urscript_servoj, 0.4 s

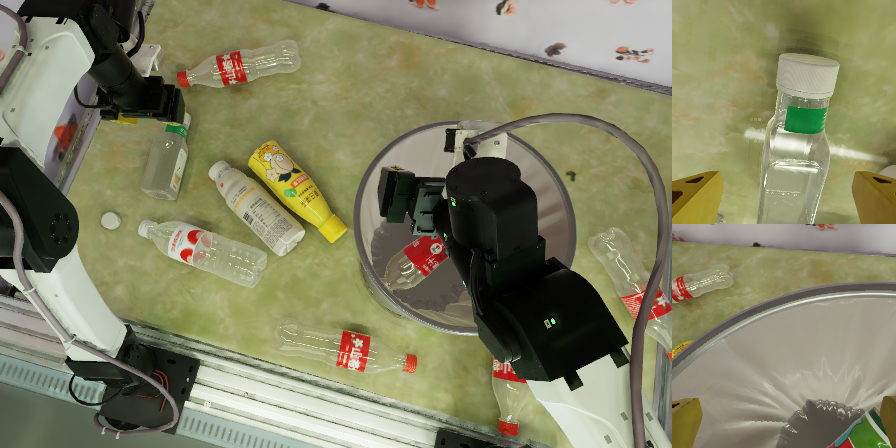R joints 38 84 80 -37 12 20, 349 -72 273, 70 30 -64, 28 -95 -14, 91. L joints 11 121 106 -74 1 0, 400 392 100, 0 -1 -100, 22 -97 1, 65. Camera 135 0 773, 24 6 -97, 26 -97 1
servoj([0.6707, 1.4605, 1.4015, -0.6537, 0.2109, 0.3575]) # right
rq_move(5) # right
servoj([0.1990, 2.1089, 1.8474, -1.2993, 0.0110, -0.0061]) # left
rq_move(78) # left

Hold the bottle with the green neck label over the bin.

servoj([0.6453, 1.4366, 1.4492, -0.5822, 0.0903, 0.2915]) # right
rq_move(1) # right
servoj([0.1683, 2.1950, 1.9909, -1.3653, 0.0092, 0.0648]) # left
